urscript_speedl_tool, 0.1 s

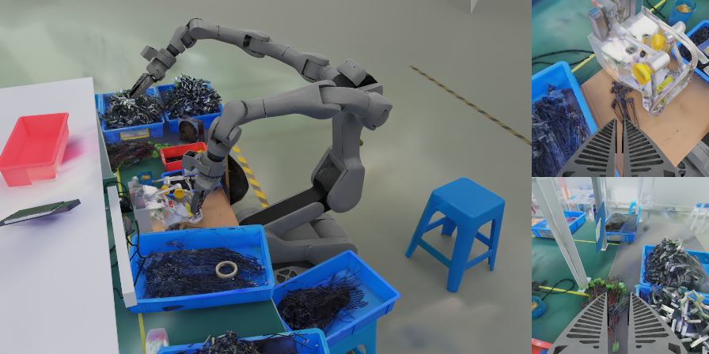R -573 850 1881, -67 64 -38, -50 0 87, 34. L -240 990 1248, -34 94 6, 37 7 93, 10. Camera 1111, 0 56 83, 100 0 0

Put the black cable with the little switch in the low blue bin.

speedl(in_tool([0.000, 0.000, 0.000, 0.00, 0.00, 0.00]), a=5) # right
rq_move(184) # right
speedl(in_tool([-0.003, -0.011, 0.045, 0.11, -0.02, -0.31]), a=5) # left
rq_move(233) # left
